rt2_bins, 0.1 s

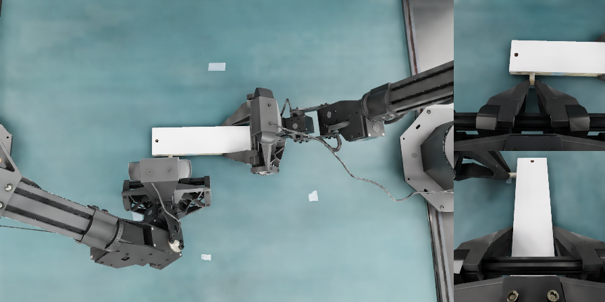R 41 -29 13, -3 83 -56, 100 3 0, 53. L -11 79 18, 76 3 -65, 5 -100 1, 6. Camera -147 12 769, 21 -5 -98, -1 -100 5

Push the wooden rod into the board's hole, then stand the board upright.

0 128 128 128 128 128 128 108 129 128 128 128 128 128 255
